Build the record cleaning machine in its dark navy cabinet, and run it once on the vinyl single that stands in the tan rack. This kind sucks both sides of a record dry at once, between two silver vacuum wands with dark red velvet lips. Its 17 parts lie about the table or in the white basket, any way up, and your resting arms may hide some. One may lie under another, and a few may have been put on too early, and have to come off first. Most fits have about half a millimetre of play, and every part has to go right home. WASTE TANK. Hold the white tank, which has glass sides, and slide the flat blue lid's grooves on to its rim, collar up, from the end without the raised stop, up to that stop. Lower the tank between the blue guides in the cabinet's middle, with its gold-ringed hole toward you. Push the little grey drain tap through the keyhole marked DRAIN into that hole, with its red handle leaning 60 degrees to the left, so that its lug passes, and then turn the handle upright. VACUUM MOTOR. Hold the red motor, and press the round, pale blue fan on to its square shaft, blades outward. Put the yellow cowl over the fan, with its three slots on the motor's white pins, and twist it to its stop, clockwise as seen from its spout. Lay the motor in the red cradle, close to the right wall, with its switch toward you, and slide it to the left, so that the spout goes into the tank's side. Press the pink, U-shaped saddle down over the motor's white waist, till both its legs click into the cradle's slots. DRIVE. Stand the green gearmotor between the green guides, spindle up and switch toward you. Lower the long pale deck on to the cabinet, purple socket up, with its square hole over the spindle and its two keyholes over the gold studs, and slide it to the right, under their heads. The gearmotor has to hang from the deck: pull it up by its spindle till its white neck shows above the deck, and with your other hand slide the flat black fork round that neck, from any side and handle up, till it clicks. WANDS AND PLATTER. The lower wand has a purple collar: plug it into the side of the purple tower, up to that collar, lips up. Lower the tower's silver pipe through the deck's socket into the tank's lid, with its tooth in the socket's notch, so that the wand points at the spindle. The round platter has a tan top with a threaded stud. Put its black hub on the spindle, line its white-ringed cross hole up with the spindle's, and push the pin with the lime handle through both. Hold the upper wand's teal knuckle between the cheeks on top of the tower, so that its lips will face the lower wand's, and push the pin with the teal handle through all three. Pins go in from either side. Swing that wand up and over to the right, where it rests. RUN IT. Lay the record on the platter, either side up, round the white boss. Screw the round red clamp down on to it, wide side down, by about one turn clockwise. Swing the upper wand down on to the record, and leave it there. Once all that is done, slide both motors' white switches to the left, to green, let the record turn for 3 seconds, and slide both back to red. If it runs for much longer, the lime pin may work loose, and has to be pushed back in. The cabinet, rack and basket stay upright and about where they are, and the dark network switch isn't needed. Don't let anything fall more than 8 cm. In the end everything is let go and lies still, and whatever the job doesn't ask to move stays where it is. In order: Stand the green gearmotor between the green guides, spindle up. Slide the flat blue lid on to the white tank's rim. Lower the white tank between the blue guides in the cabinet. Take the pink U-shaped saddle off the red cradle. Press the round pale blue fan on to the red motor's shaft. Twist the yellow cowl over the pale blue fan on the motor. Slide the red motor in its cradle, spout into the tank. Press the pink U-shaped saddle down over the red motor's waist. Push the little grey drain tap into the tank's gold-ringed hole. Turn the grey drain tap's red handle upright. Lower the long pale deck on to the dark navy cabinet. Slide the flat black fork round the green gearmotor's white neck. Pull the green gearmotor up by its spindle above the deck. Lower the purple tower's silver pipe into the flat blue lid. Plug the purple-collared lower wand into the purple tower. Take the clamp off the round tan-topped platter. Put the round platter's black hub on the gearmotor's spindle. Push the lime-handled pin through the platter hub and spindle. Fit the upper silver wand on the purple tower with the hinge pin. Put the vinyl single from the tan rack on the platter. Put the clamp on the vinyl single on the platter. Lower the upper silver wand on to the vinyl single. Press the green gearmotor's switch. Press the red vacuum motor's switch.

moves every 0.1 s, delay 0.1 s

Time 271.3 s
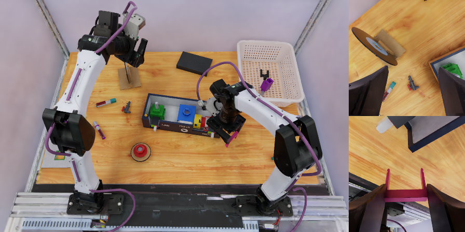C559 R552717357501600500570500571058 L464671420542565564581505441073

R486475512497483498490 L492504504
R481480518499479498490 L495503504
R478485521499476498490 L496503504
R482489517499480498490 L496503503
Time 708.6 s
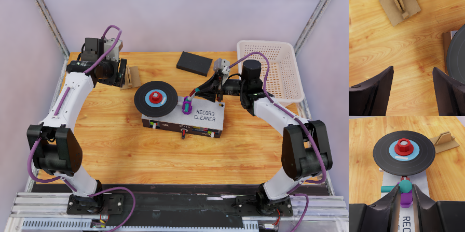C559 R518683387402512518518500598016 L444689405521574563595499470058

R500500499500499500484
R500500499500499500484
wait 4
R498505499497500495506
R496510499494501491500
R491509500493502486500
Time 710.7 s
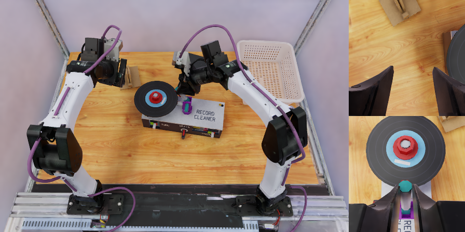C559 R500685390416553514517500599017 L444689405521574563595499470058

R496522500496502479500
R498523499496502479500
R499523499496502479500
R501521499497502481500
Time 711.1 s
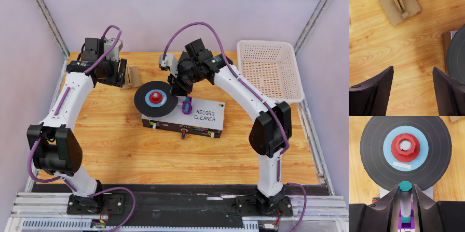C559 R495690391426566512517501599017 L444689405521574563595499470058

R503518499498502483500
R507512498499502487500
R508509498499502489500
R507507499499501489500
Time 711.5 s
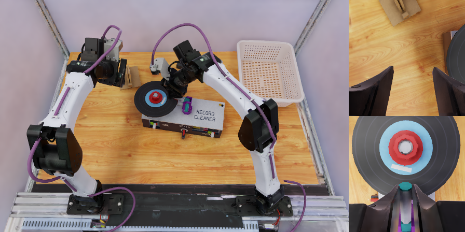C559 R492696391436576510516501599017 L444689405521574563595499470058

R507506499499501491500
R507508499499501490500
R507508498499501490500
R507505499500501491500
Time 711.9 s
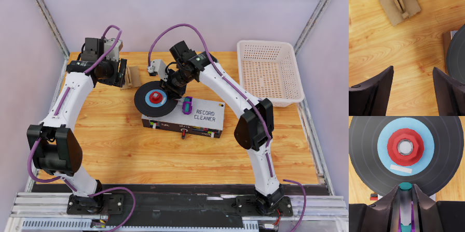C559 R492698391440579509517501599017 L444689405521574563595499470058

R506505499500501492500
R505504500500501493500
R505501500501501494500
R505500500501501495500
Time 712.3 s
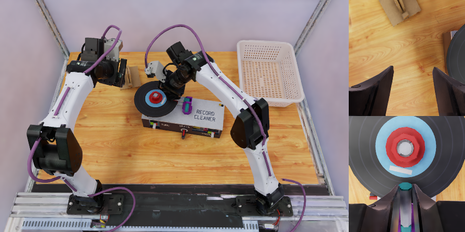C559 R492700391444582509517501599017 L444689405521574563595499470058

R506499500501501496500
R505497500501501497500
R505497500501500497500
R505497500501500497500
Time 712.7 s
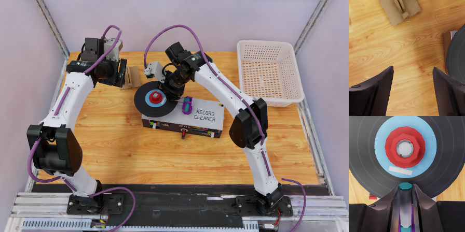C559 R492701391445583509517501599017 L444689405521574563595499470058

R505497500
R505497500
R504497500
R504497500
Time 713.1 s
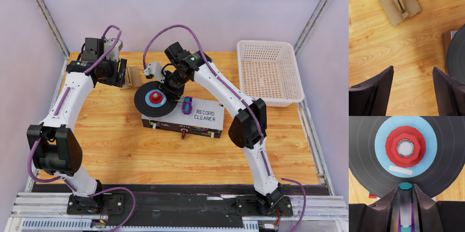C559 R492701391446584509516500599017 L444689405521574563595499470058

R504497500
R503498500
R503499500
R503499500
R502499499
R502499499
R502499499
R502499499
R502499499
R501499499
R501499499
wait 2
R500499499500500500516
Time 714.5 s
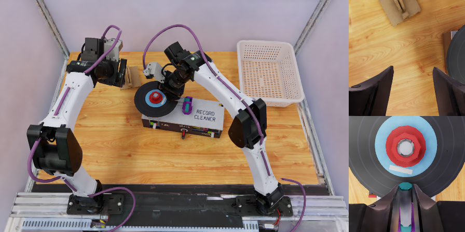C559 R492700391446584509516500599017 L444689405521574563595499470058

R500499499500500500516
R499498500500500501514
R493495505503500504500
R491494506503500505500
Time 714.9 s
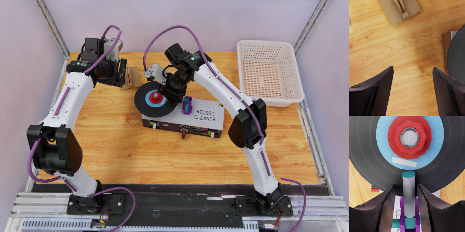C559 R495702389451587507517502599032 L444689405521574563595499470058

R491494506503500505500
R492495506503500505500
R493495504502500504500
R495496502501500503500
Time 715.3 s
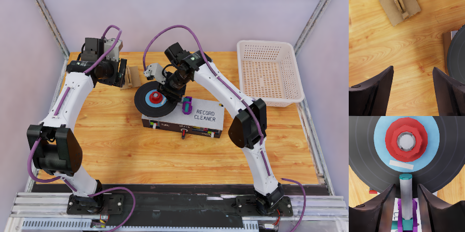C559 R494701391449586509517500599032 L444689405521574563595499470058

R497498499
R499500499
hold
R500501498
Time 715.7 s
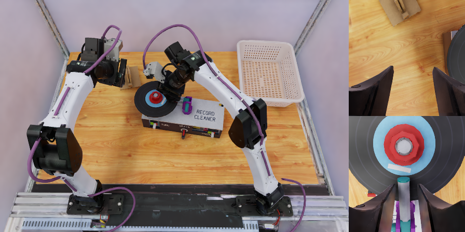C559 R492700391447584510516499599032 L444689405521574563595499470058

R500501498
R501501498
R501501499
R501501499
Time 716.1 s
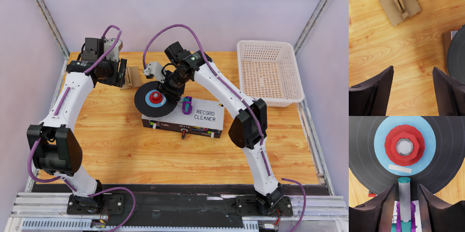C559 R492700391447584510517499599032 L444689405521574563595499470058

R501501499
R501501499
R501501499
hold
hold
R501501499
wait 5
R505497500 L500500491501499500500
R509494500500501500500 L499499483502498499500
R514486499500506499500 L497500461504496499500
R519479499501510499500 L495499442505494499500
R524476495502520498500 L501496432510490498500
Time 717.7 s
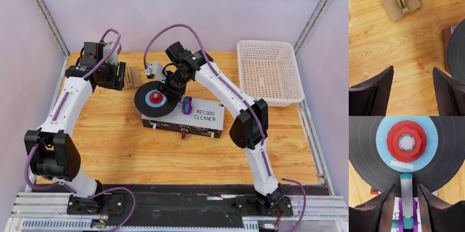C559 R494699390447585509518501598032 L443690399520574564596498472058

R528478492502527497500 L510492432514487497500
R534481486502537494500 L525495440519486495500
R535479487503544494500 L535499447521484494500
R537477486505550494500 L542514465519487493479
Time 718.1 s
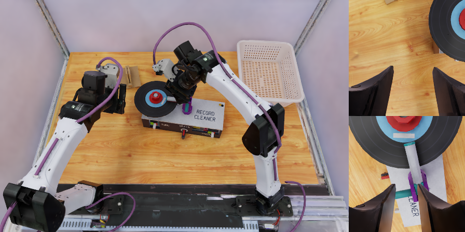C559 R504692384455587519541501591032 L449686376518563576597499478058

R537475483506554494500 L543527479516488492479
R533483486509553499493 L537544498511489494471
R530493489511552502493 L533553508508491495485
R528518492513546505493 L528553514506492496490
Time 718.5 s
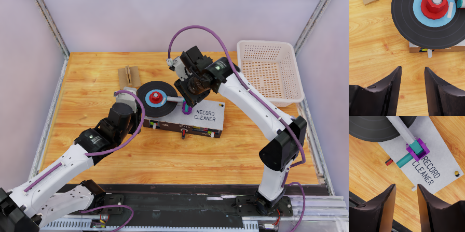C559 R515684376472588539577496564029 L465695366520552583598497479029

R521533499517542509500 L526549514506494496500
R518545501518538510500 L524541511506495496500
R516547502519536510500 L523537509506496496500
R512541505520533510500 L517534505504496498500
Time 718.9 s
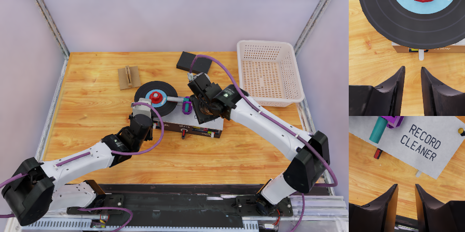C559 R526697367488585551595494532025 L474712368517552584598498481024

R511537506520530510500 L510531503503497500500
R511534506520528509500 L503522501502497501500
R512532506519527508500 L498515499502498501500
R512530505517525507500 L495510498
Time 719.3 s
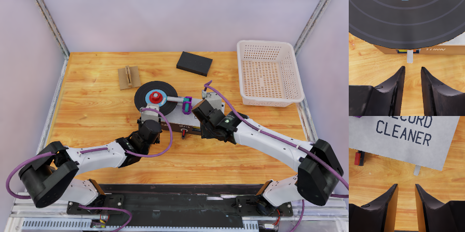C559 R532713361499579561600497507025 L479721370517551584598498482024

R512528504516523506500 L493509496
R509521504513517503500 L492510496499498503500
R507515504510512501500 L492511495499498503500
R503504507509508500500 L492511495499498504500
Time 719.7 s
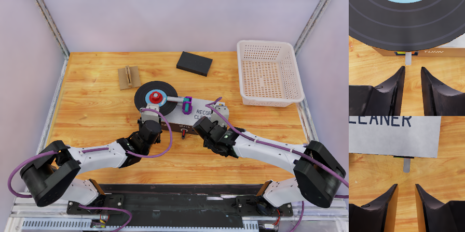C559 R537723358507575566599500489025 L480720370517549585598496482024

R501500509508505499500 L492511495499498504500
R501499509507504498500 L492510495499499504500
R501499508506503497500 L494508497
R502500508506503497500 L496503499
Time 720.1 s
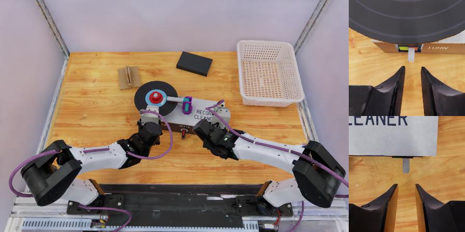C559 R537724358508574567599503486025 L478722369515550585599499483024

R502500507505502497500
R503501506504502497500
R503502504503501497500
R503503502501501497500
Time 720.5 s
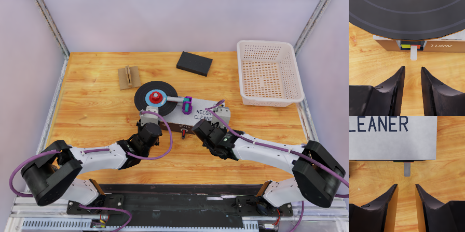C559 R537723360509571570599503484025 L478723369514551585599500484024

R502503501
hold
hold
hold
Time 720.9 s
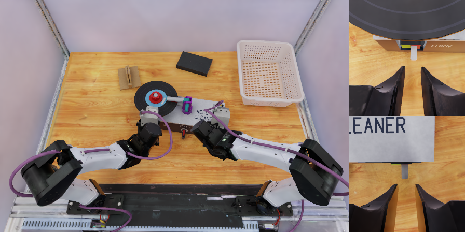C559 R537724360511570571599501484025 L478723369514551585599499484024

hold
R498502507501499501500 L503501507501502499500
R496506513502499501500 L507503514503503498500
R498511516 L507507517502503499500
R502515516 L505511517
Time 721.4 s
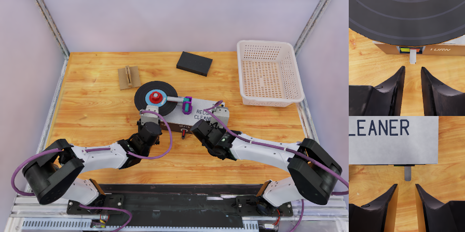C559 R536725362510569572599502484025 L478723371515549586599499484024

R505512511500499499500 L505508512500503500500
R504509507499499499500 L505503509500502499500
R498505503 L505500506500503499500
R496504501 L504499504500503499500
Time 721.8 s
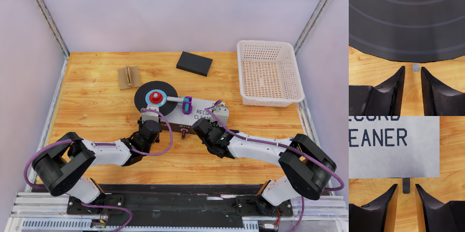C559 R538728365512568572599501483025 L478727374514550586599500484024

R493502501 L499498505500503499500
R489501502 L496499504499503499500
R487499503 L493499503499503500500
R486496504 L495499501499503500500
